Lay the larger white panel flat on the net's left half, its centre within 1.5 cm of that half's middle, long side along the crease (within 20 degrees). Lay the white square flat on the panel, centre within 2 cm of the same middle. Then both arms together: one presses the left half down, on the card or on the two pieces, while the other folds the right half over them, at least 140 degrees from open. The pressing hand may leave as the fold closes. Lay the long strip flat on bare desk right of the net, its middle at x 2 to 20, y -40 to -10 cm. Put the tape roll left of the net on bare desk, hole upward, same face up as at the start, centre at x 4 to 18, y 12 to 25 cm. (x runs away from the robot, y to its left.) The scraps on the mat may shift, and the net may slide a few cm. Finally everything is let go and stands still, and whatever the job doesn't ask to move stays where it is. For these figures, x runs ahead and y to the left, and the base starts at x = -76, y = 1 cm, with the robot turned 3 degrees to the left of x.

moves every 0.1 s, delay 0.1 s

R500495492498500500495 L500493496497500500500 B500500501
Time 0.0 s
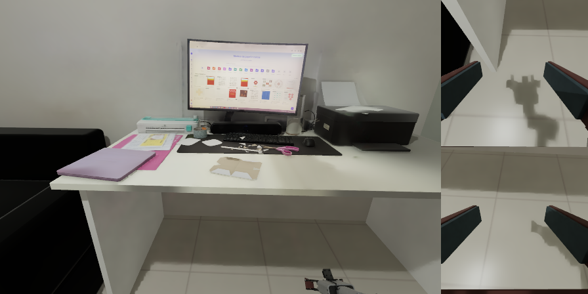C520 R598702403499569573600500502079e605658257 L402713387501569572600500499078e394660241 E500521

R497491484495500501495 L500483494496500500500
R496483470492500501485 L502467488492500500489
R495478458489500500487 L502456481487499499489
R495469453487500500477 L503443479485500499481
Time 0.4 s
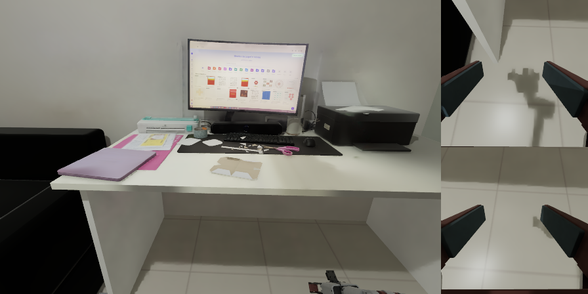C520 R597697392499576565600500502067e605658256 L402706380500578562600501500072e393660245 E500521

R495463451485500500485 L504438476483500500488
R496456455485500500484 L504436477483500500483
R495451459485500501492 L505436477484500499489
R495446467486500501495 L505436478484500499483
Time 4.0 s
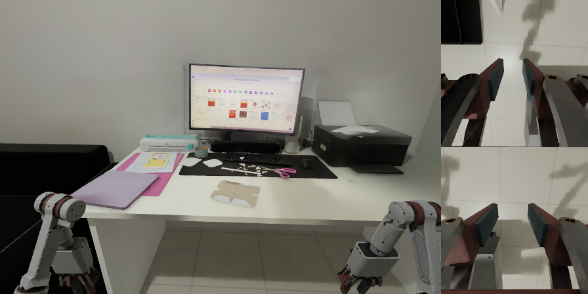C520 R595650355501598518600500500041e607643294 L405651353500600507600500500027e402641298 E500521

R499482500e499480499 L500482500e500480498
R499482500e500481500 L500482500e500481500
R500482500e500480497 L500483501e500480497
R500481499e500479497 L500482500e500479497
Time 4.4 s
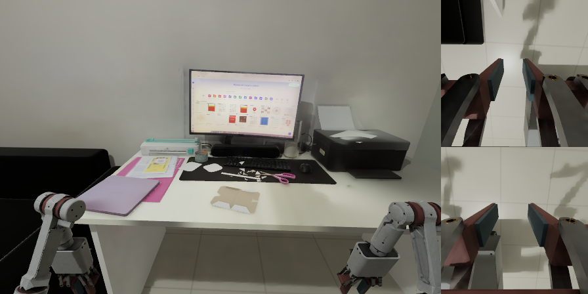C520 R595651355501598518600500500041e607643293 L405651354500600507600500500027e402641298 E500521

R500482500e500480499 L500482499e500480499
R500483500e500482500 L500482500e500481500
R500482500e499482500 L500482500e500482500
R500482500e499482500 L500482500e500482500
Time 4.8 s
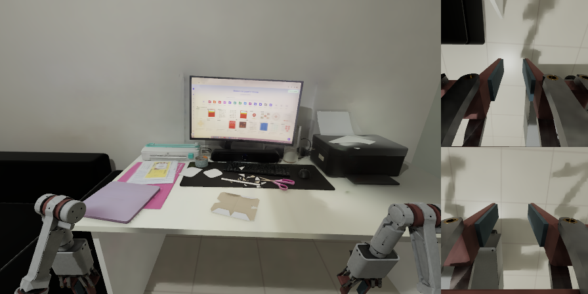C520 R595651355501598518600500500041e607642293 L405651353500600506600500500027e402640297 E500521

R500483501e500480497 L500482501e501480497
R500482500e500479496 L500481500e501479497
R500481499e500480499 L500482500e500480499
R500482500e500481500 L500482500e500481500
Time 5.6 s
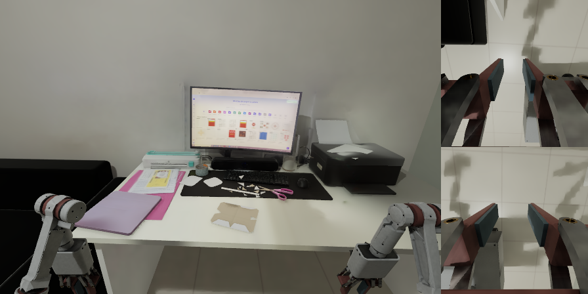C520 R595651355501598518600499499041e607643293 L405652353500600507600500500027e402642298 E500521

R500482500e500482501 L500482500e500482500
R500482500e500481501 L500482500e500482500
R500482501e500480497 L500482501e500480497
R499482500e499479497 L500481500e500479497
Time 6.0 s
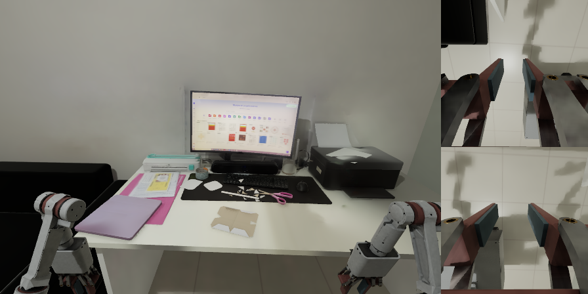C520 R595651355501598518600499499041e607643294 L405651354500600507600500500027e402641298 E500521

R499482500e499480499 L500482500e500481498
R500482500e500481500 L500482500e500482499
R500482500e500482500 L500482500e500482500
R500483501e500480497 L500483501e500481497
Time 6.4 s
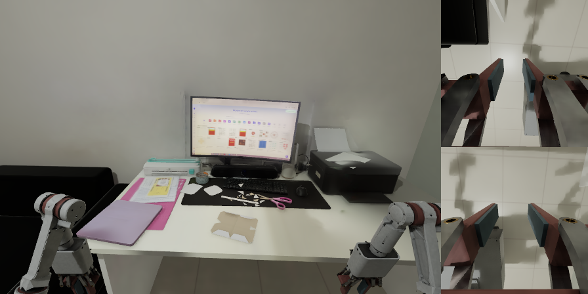C520 R595650355501598518600499499041e607643293 L405651353500600507600500500027e402641298 E500521

R500482500e500479497 L500482499e500479497
R500482499e500481499 L500482499e500481499
R500482500e500481500 L500482500e500481500
R500482501e499480497 L500482501e500480497
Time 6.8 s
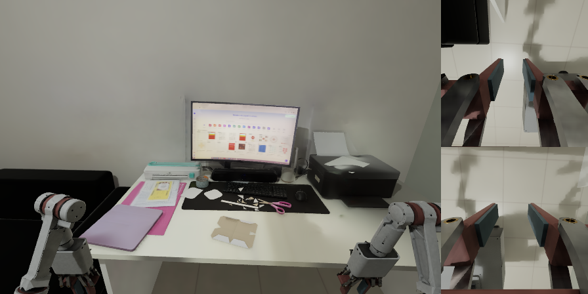C520 R595650355500598518600500500041e607642293 L405651353500600506600500500027e402640298 E500521

R500482500e499479496 L500482500e500479497
R500482499e500480498 L500482500e500480498
R500482499e500481500 L500482500e500481500
R500482500e500482500 L500482500e500482500
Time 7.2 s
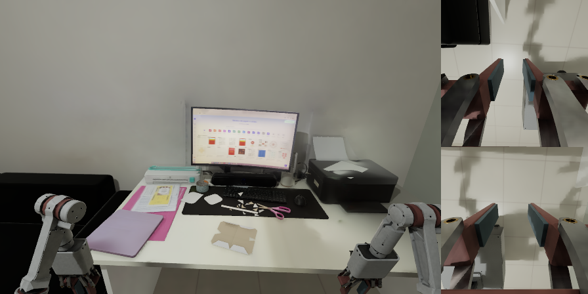C520 R595651355501598518600499499041e607643293 L405652354500600507600500500027e402641298 E500521

R500482500e500482500 L500482500e500482500
R500482501e499480497 L500482501e501480497
R500482500e499479497 L500482500e501479497
R499482500e500480498 L500482500e500480498
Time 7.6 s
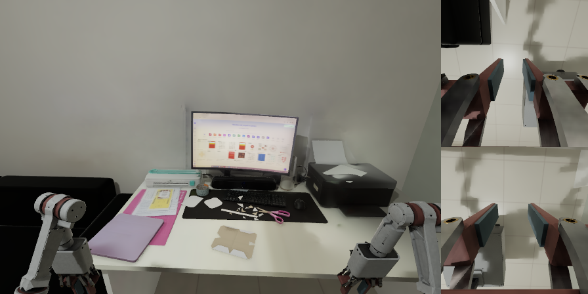C520 R595651355501598518600499499041e607644293 L405652354500600507600500500027e402642298 E500521

R499482500e500481500 L500482499e500481499
R500488500e500488500 L500488500e500488500
R500496500e500494497 L500496501e500494498
Re500496495 Le500495496
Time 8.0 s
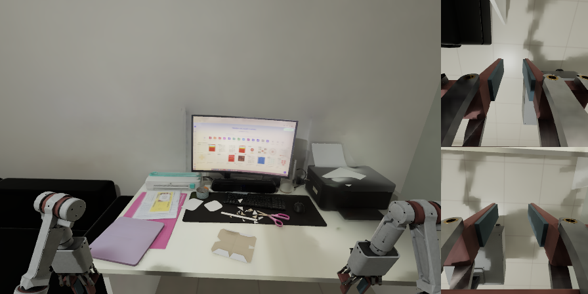C520 R595650355500598518600500500041e607642294 L405651354500600507600500500027e402640298 E500521

Re499496495 Le500495495
Re499497498 Le500497498
Re500499500 Le500499500
hold
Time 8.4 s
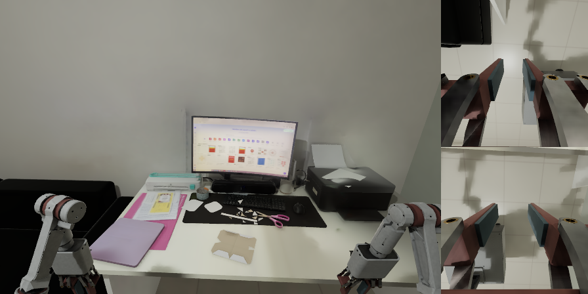C520 R595651355501598518600499500041e607643293 L405652353500600507600500500027e402641298 E500526

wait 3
E500686
E500686
E500643
E500573
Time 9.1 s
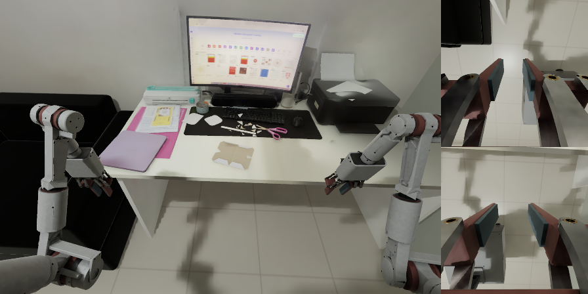C554 R594643352500598518600499500041e607635290 L405644350500600507600500501027e402633294 E500547

E500519
hold
hold
B505500500
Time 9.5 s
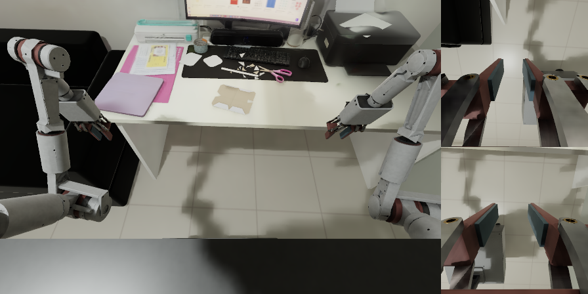C557 R594642351500598518600499500041e607634290 L405643349500600507600500501027e402632294 E500558

B510499500
B515499501
B518498500
B519498500
B519497500
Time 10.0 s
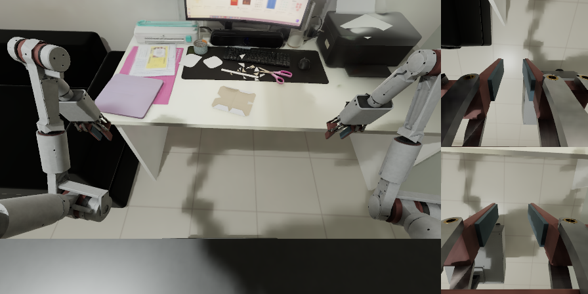C557 R594642351500598518600499500041e607634290 L405643349500600507600500501027e402632293 E500558

B519497500
B519497500
B519497500
B519497500
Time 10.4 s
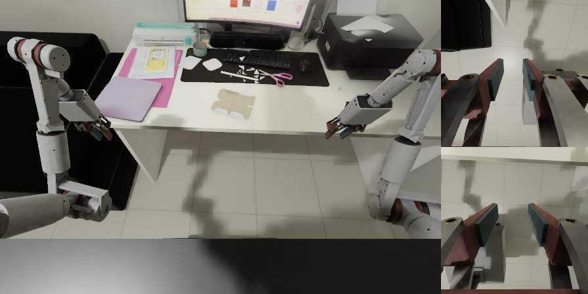C557 R594642351500598518600499500041e607634290 L405643349500600507600500501027e402632293 E500558

B519497500
B519497500
B519497500
B519498500
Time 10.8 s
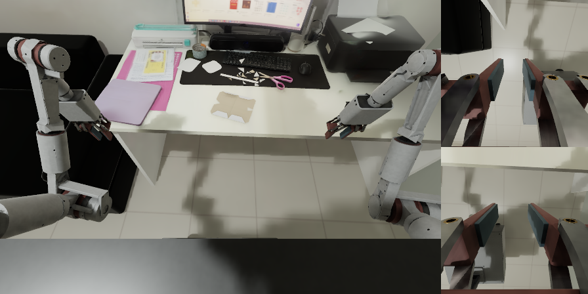C557 R594642351500598518600499500041e607634290 L405643349500600507600500501027e402632293 E500558

B519498500
B519498500
B519497500
B519497500
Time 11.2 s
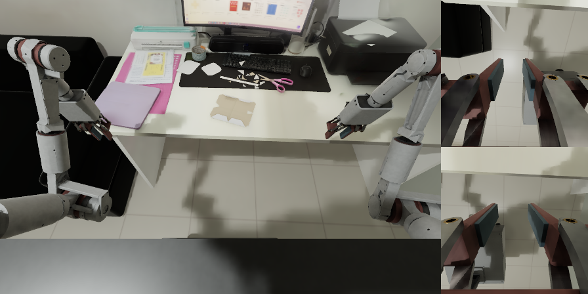C557 R594642351500598518600499500041e607634290 L405643349500600507600500501027e402632293 E500558

B519497500
B519497500
B519497500
B519497500
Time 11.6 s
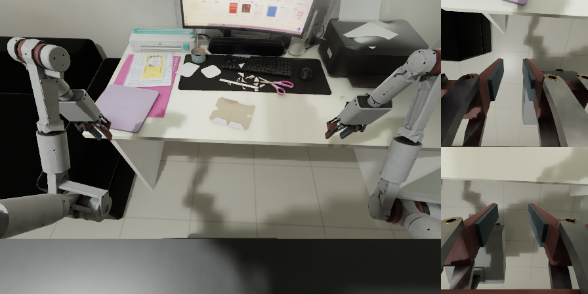C557 R594642351500598518600499500041e607634290 L405643349500600507600500501027e402632293 E500558

B519497500
B519497500
B519497500
B519497500
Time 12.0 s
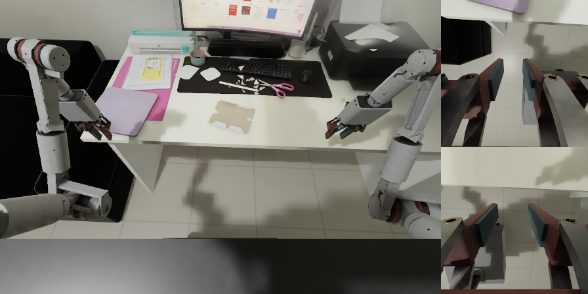C557 R594642351500598518600499500041e607634290 L405643349500600507600500501027e402632293 E500558

B519497500
B519497500
B519497500
B519498500
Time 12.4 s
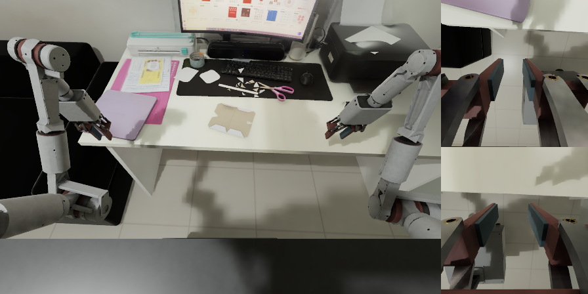C557 R594642351500598518600499500041e607634290 L405643349500600507600500501027e402632293 E500558

B519498500
B518498500
B518497500
B518497500
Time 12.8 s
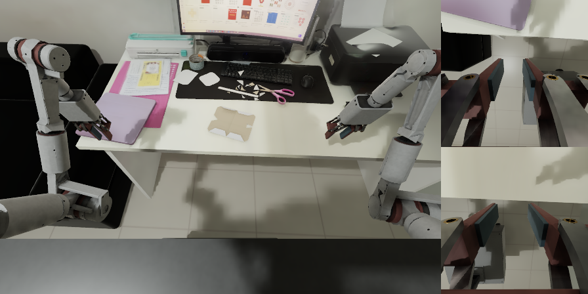C557 R594642351500598518600499500041e607634290 L405643349500600507600500501027e402632293 E500558

B519497500
B519497500
B519497500
B519497500
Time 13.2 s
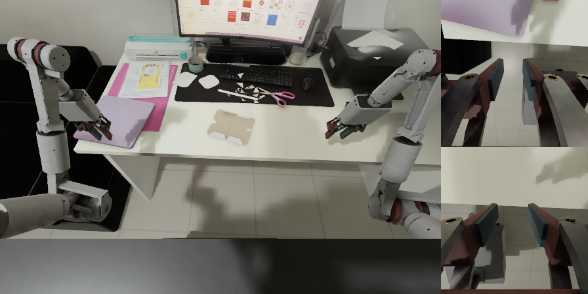C557 R594642351500598518600499500041e607634290 L405643349500600507600500501027e402632293 E500558

B519497500
B519497501
B519497500
B519497500
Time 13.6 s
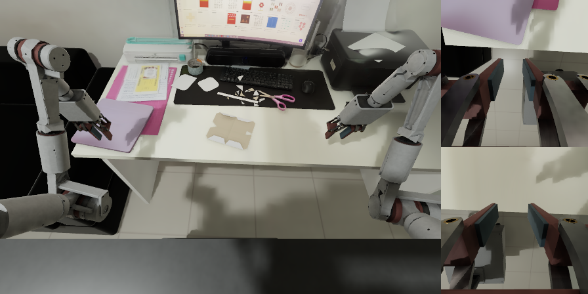C557 R594642351500598518600499500041e607634290 L405643349500600507600500501027e402632293 E500558

B519497500
B519497500
B519498500
B519498500
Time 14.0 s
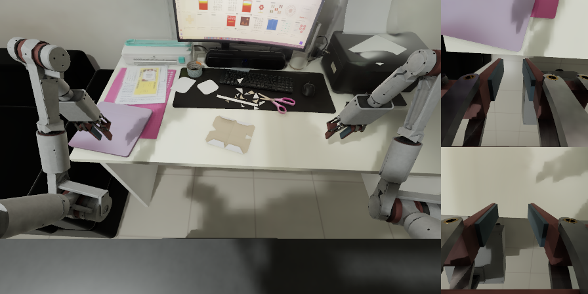C557 R594642351500598518600499500041e607634290 L405643349500600507600500501027e402632293 E500558

B519498500
B519497500
B519497500
B519497500
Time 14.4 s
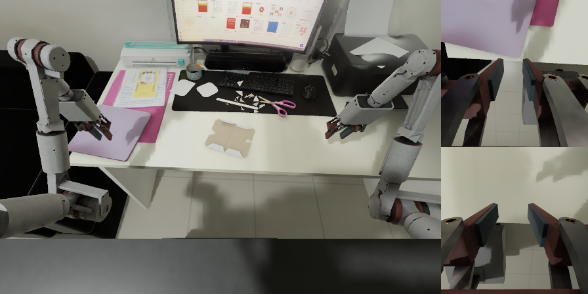C557 R594642351500598518600499500041e607634290 L405643349500600507600500501027e402632293 E500558

B519497500
B519497500
B519497500
B519497500
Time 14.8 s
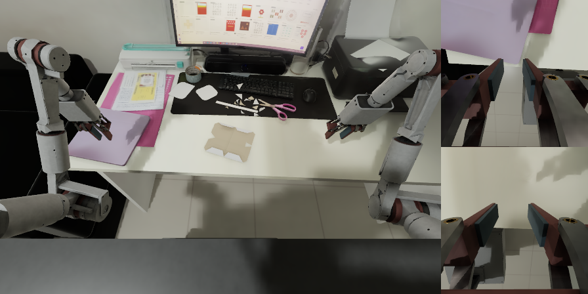C557 R594642351500598518600499500041e607634290 L405643349500600507600500501027e402632293 E500558

B519497500
B519497500
B519497500
B519497500
